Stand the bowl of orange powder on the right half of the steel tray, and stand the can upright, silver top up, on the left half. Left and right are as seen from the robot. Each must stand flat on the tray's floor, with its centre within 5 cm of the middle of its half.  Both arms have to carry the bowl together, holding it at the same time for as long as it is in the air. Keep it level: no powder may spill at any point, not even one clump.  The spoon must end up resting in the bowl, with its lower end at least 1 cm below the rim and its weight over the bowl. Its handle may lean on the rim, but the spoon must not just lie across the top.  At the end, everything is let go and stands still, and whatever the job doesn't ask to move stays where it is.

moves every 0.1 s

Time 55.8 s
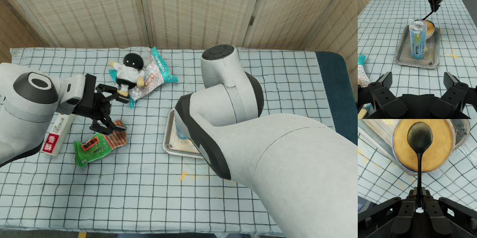C568 R537683307524593470577501564006e539558227 L458672324575567500500500400084e420556230

R509495499
R505496498
R502496498
R499496497
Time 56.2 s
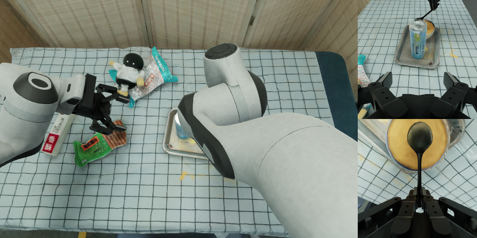C568 R540683308525592471577500564006e540558227 L458672324575567500500500400084e420556230

R499497497
R499498496
R499500496
R500500496
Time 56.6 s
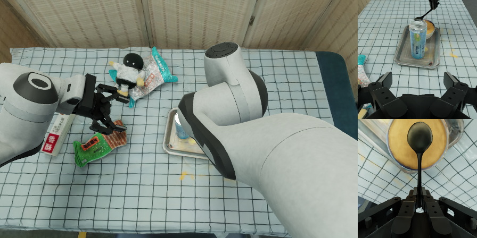C568 R540682308524593471577500564006e540557227 L458672324575567500500500400084e420556230

R500501496
R499501497
R499500498
hold
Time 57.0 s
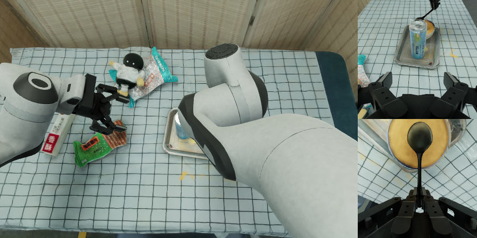C568 R540682307525592470577500564006e540557226 L458672324575567500500500400084e420556230

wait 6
R500503500
R500505500
R500512501
R500518501
R499520503
